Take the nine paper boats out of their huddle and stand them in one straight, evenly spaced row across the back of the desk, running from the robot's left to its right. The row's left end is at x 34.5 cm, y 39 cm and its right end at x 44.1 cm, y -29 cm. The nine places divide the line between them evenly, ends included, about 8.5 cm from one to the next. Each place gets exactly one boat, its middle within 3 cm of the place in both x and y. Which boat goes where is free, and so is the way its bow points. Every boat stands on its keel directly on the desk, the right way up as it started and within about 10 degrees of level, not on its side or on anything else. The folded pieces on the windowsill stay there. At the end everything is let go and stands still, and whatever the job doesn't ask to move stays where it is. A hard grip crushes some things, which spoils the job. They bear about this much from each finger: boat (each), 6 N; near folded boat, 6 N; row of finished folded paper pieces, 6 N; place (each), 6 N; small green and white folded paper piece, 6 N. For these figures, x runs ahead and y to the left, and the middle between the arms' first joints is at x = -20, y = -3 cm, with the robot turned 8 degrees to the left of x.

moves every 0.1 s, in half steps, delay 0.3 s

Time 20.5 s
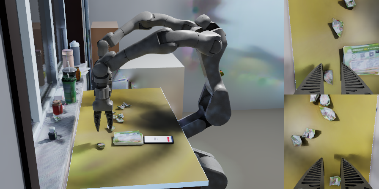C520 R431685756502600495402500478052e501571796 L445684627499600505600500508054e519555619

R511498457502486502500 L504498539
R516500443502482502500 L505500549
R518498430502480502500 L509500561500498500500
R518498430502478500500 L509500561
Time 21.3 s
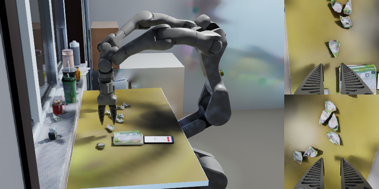C520 R438684731502600496410500456052e498569786 L448684648499600506600500509054e517552624

R510502465502484500500 L507506531
R509502471500486500500 L505506525
R504502482500492500500 L504504517
R503506488502492502500 L505508513
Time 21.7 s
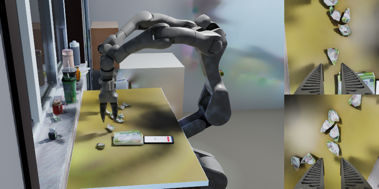C520 R441685722502600496416500446052e497569781 L449684655499600505600501509054e516551627

R503510490502492502500 L505510511
R503512490500492500500 L505512511
R501512490500492500500 L503510510
R499510490500492502500 L503510508
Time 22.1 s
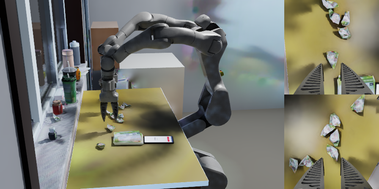C520 R442685719503600496419500441052e496570779 L449685658499600505600501509054e516552628

R503510490500492500500 L503510508
R501506494500494500500 L501508506
R498504498 L502504504
hold
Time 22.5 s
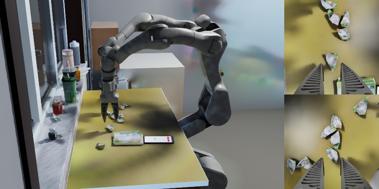C520 R442687717503600496422500437052e496571777 L450687660499600505600501508054e515553629

hold
hold
hold
hold
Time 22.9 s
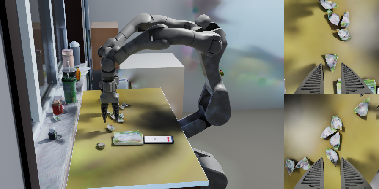C520 R442688716503600496423500436052e496572777 L450687660499600505600500508054e515553629

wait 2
R500518500 L500520500500496500500
R498536500 L500538500500492500500
R500544498 L502546498
R500544500 L502544500
R502536502 L502534500
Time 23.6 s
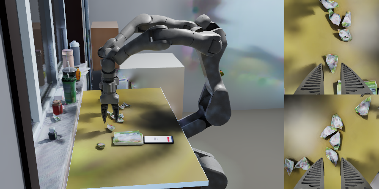C520 R442690716503600496424500435052e496573776 L449689660499600506599501511054e514554630

R502528502 L502526502
R500520502 L500518502
R498514504 L500512500
R498510504 L498508500
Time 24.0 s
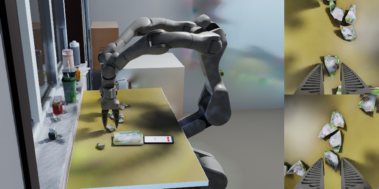C520 R442697716503600496424500435052e495578775 L450697660499600505599500513054e512559631

R498508502 L498506500
R500504502502498502484 L498502500498502500483
R500502502502498502484 L498500500498502500483
R500502502500500500492 L500500498500502500493
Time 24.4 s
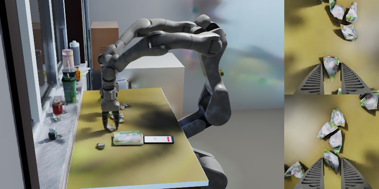C520 R442699716503600496424500435052e495579775 L450699660499600506599500513054e512561631

R496500504
hold
hold
R500480500 L500482500
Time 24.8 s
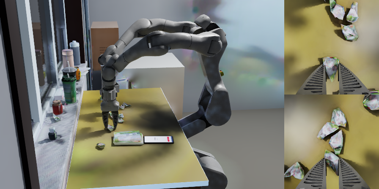C520 R443700716503600496424500435037e495579775 L449699661499600505599500512037e512561631

R500462500 L500462500
R500438500 L498438500
R500422500 L498424498
R496446498 L496448498e512476485
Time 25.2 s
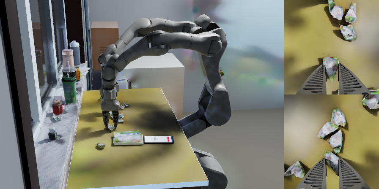C520 R442698716503600496424500434037e495578775 L450697661500600505599500512037e512559631

R496478498 L496478500e505496489
R502496498
R502496498
R502498498
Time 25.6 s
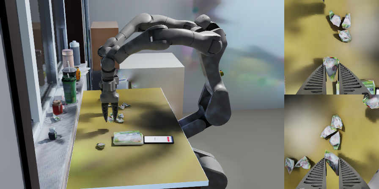C520 R442687716503600496424500435037e496572777 L449687661499600505599500511037e515553629

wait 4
R497490512500510500500 L497492492500494500500
R491482523500522500500 L494486485500490500500
R481486542500530500500 L491486475500488500500
R476494554500534502500 L486488466500486500500
R471500567502536502500 L484494458500484500500
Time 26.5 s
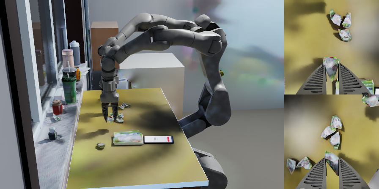C520 R442686717503600496421500438037e496571778 L450686659499600505599500514037e515554628

R470500571502534500500 L483498454500484500500
R479500546500522500500 L491500471500490500500
R477500548500520502500 L493502471500490500500
R473502561500526502500 L490502465502488500500
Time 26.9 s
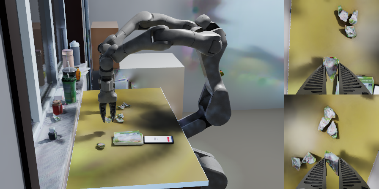C520 R438685728502600496409500458037e497569783 L446684653498600505597501523037e516553627

R473500559502524502500 L490502465500490500500
R471500559502524500500 L492502467500490498500
R469500565500530500500 L488502462500488498500
R480504552500522500500 L489502473500492500500e501514490
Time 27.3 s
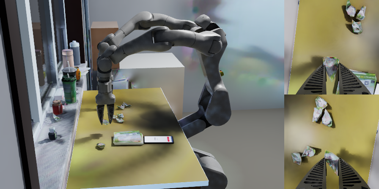C520 R434685738501600495404500473037e498570788 L444684646498600504596501529037e516554625

R485506549500522500500 L491504475502492500500e501514488
R482506550500526500500 L493508469502488500500
R483506546502524500500 L493506471500490500500
R486510537502520500500 L494510481500492500500
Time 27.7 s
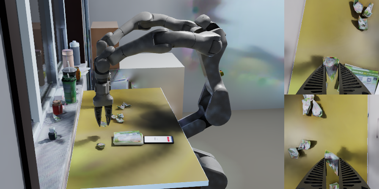C520 R429684748500600495401500490037e499571790 L442684640498600504594500535037e516556624

R488514533502520500500 L496514483500490500500
R489516531500518500500 L497514488500492500500
R491514525500516500500 L495510491500494500500
R494508515500510502500 L494506495
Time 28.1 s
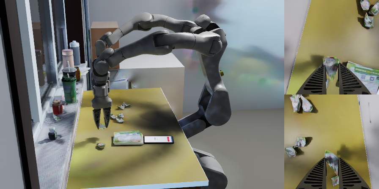C520 R427684755500600495400500505037e500572792 L441685635497600505591500541037e516558623

R495510508500508502500 L496506500500496500500
R498514504500508500500 L498506502
R497516506502508500500 L498508502500496500500
R497516506502508500500 L498508502
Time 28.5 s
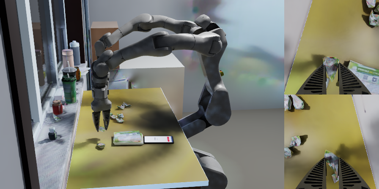C520 R425686759499600495401500515037e500574793 L440687633498600504589500545037e515560624

R498516504500508500500 L498508502502496500500
R498514504500508500500 L498508502
R498510504 L498504500
R498506502
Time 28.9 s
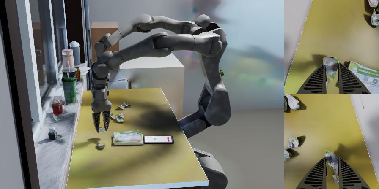C520 R425688760499600495402500520037e500576792 L440689633498600504589500546037e515561624

R498504502
R498504502 L496500502
R498504500 L496500502
hold
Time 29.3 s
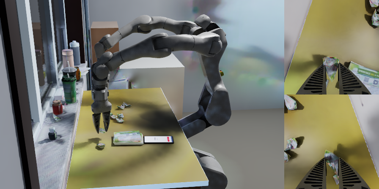C520 R425689760499600495403500523037e499577792 L441689633498600504588500547037e514561624

hold
hold
hold
hold
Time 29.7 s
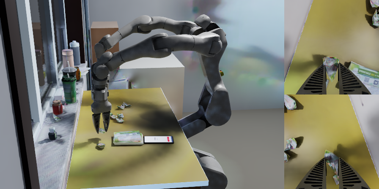C520 R425690760499600496403500523037e499577792 L440689633498600505588500548037e514562624

hold
R500516500 L500516500
R500528502 L500528500
R502530500 L502530500
R500518498 L502518502
R500516496 L502514500
R500516496 L500514500
R502516496 L500516500
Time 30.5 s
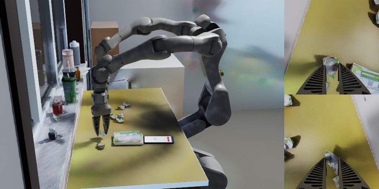C520 R425694761499600496403500524037e499580791 L440694633498600505588500548037e514564625

R500512498 L500514500
R500512498 L502514500
R500510498 L502510500
R500508496 L500508500
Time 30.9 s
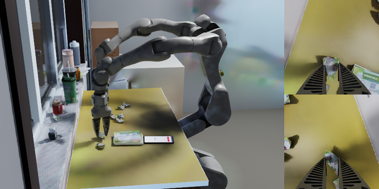C520 R425697761499600496403500524037e499581791 L440696633498600505588500548037e513566625

R498508496 L500508500
R498506496500498500518 L500506500500500500517
R500504498500498500518 L500502500500500500517
R500500498500498500511 L500500500500500500510
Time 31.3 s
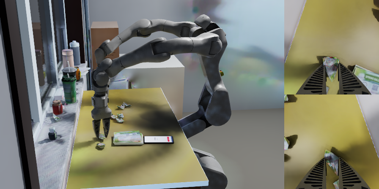C520 R425699761499600496403500524037e499583790 L440698633498600505588500548037e513567625

hold
hold
hold
hold
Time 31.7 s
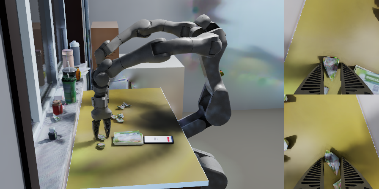C520 R425699761499600496403500524053e499583790 L440699633498600505588500548053e513567625

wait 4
R500482500 L500480500
R500466500 L500458500
R502446500500506500500 L503434510500494500500
R506434501500510500500 L504424519498490500500
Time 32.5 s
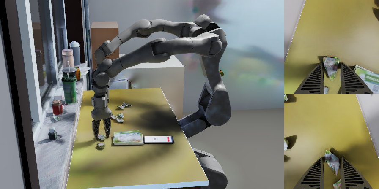C520 R425699760499600496403500523054e499582790 L440699633497600505588500547054e513567625

R517446492500516502507 L505444543500488502500
R526462485500522502507 L507470561500488502500
R530470483500522500500 L515488566500488500500
R534482484500522500500 L515494566498488498500
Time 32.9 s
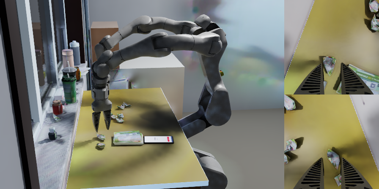C520 R426690759499600496404500527055e499577792 L440687637497600505586500551054e514560625

R538492480500522500500 L517502566498488498500
R542496480500522500500 L516504570500488500500e490516517
R527496489502514500500e503510508 L515506544500492498500e493512509
R529498491502516498500e501512506 L520510542498492496500
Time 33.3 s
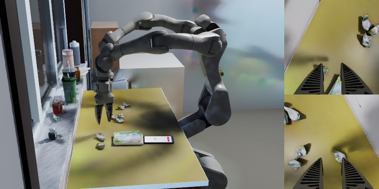C520 R433685755498600495409500541059e501572794 L442683651495600505581501559054e514558628

R540506488500520498500 L514504558498488498500
R548506483500522498500 L517504568500488500500
R535506494502514498500 L516508540498492498500
R533506496502514496500e502490500 L518510540498492498500e492498535
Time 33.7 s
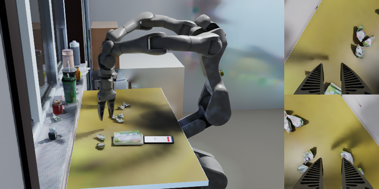C520 R438684750496600496414499552059e501573796 L443683663495600505577501564054e512560631

R536502486500518498500e502484502 L514504558500490500500e491496543
R526494481502520502500 L505496569500490502500
R515496488500512502500 L505498545498492500500
R519498490500514500500 L513506544498492498500
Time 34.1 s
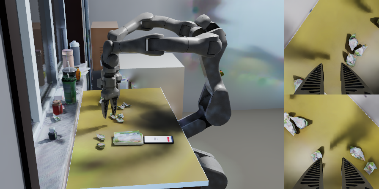C520 R447686747498600496422501562059e502574797 L447685675495600505572500570054e510562636

R532498483500522500500e506472505 L514504558500488500500
R528498485500520500500e506466503 L514504558500488500500e497492548
R512490481500518504500 L513506546498490498500e500484552
R512496483500518502500 L493492542500490504500
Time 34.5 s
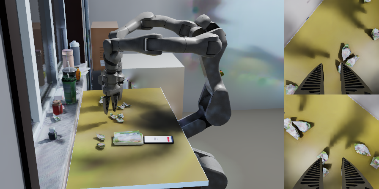C520 R452686744498600497430501571059e502573798 L447684687493600505566501575054e509563643

R515500490502516502500 L498496536500492502500
R511500491502512502500 L501502524500492502500e502486532
R509498493500508500500 L500502518e505482531
R506502497500508500500 L492496515500496504500
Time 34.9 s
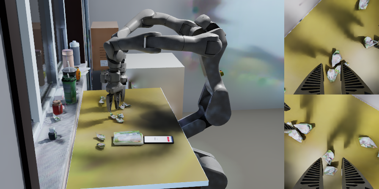C520 R456686741497600497441500580059e503569798 L450684697494600505560500580054e508562651

R504506498500508500500 L498502514
R504506498500508500500 L499508506500496500500
R504506498500508500500 L499510506500494500500
R506508499500508500500 L501512506e504496523
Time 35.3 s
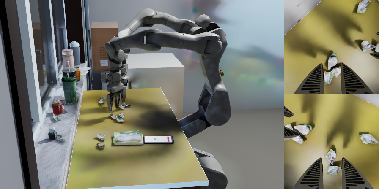C520 R458686740496600498446500584059e503568799 L450685701493600505557500582054e509560655

R506508499500508500500 L501512506498496500500e503494525
R506506501 L497500510
R504502502 L498500502
hold
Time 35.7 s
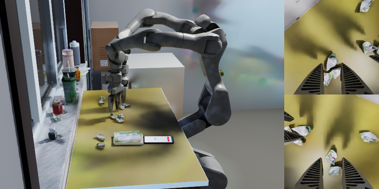C520 R459687739495600498450500587059e503568799 L451687702493600504554500584054e509561658

hold
hold
hold
hold
hold
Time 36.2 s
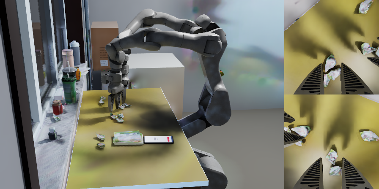C520 R459688739495600498452500588059e504568799 L450687703493600504554500584054e509561659

R500518498 L498518498502498500500
R500536498500498500500 L496536496
R500546500 L501546494
R500544498 L502546498
R500534498 L502536500
R500526498 L504528500
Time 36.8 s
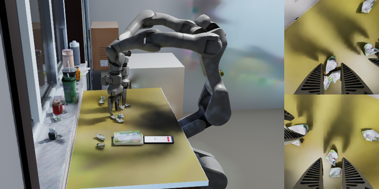C520 R459692739495600498451500587059e503570799 L450691702492600505553500585054e509562659

R498518500 L502518500
R498514500 L502514498e501502512
R498510500 L502510498e503500512
R498506500 L499502506
